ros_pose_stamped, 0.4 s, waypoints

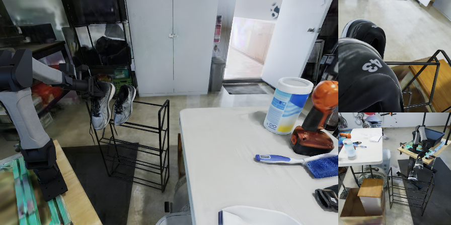R 352 263 44, 91 1 -41, 18 -91 37, 9. Camera 70 -602 448, 57 63 -53, 73 -68 -2
pose: {position: {x: 0.3515, y: 0.2631, z: 0.0442}, orientation: {x: 0.821, y: 0.179, z: 0.530, w: 0.112}}
gripper: {position: 0.0095}

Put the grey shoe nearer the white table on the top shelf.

pose: {position: {x: 0.3583, y: 0.3260, z: 0.0712}, orientation: {x: 0.801, y: 0.128, z: 0.580, w: 0.079}}
gripper: {position: 0.0000}
